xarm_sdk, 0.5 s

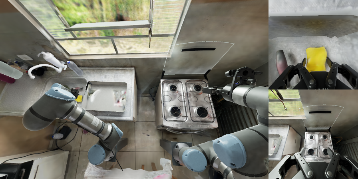R 369 -362 533, 49 1 -87, -1 -100 -1, 87. L 462 718 19, -1 0 -100, -100 0 1, 82. Camera 145 -1 1083, 37 9 -93, 3 -100 -8
right.set_servo_cartesian([368.8, -361.9, 533.3, -179.1, -29.6, -0.8])
right.set_gripper_position(845)
left.set_servo_cartesian([461.7, 717.6, 19.1, 179.7, -0.3, -90.1])
left.set_gripper_position(792)

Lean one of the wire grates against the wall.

left.set_servo_cartesian([456.4, 719.6, 135.6, 179.6, 0.2, -89.5])
left.set_gripper_position(794)
